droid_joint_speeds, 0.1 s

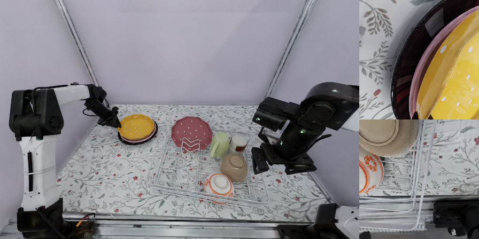R joints 46 74 72 -89 -1 46, 131 -262 190, -1 -1 -100, -1 -100 1, 94. L joints 3 131 110 -66 25 -7, 459 358 70, 8 -42 -90, 15 -89 43, 5. Camera -93 8 579, 77 2 -64, 2 -100 -1

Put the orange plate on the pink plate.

[0.00, 0.00, 0.00, 0.00, 0.00, 0.00, 0.00, 0.00, 0.00, 0.00, 0.02, 0.01, 0.00, 1.00]
